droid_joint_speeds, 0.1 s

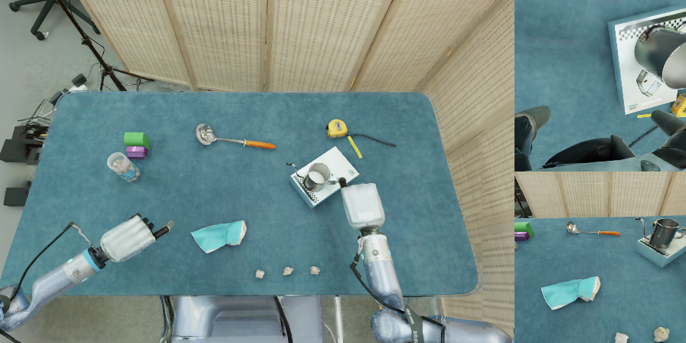R joints 31 -73 13 -118 -46 78 -71, 413 -277 158, 26 -13 -96, 90 40 19, 95, tips -10 75 130, -26 159 134, -26 77 91, -40 74 78, -56 68 70. L joints -31 -74 8 -69 115 81 17, 334 247 110, 29 -18 -94, 39 -88 29, 96, tips 0 70 133, 12 159 139, 25 76 97, 36 77 77, 51 74 68. Camera 221 -25 869, 36 -1 -93, 1 -100 1

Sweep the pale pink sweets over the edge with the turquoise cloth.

[0.32, -0.12, 0.13, -0.02, 0.40, 0.09, -0.39, 0.00, 0.000, 0.000, 0.000, 0.000, 0.000, 0.000, 0.000, 0.000, 0.000, 0.000, 0.000, 0.000, 0.000, 0.000, 0.000, -0.37, -0.13, 0.07, 0.22, 0.26, -0.08, 0.00, 0.00, 0.000, 0.000, 0.000, 0.000, 0.000, 0.000, 0.000, 0.000, 0.000, 0.000, 0.000, 0.000, 0.000, 0.000, 0.000]
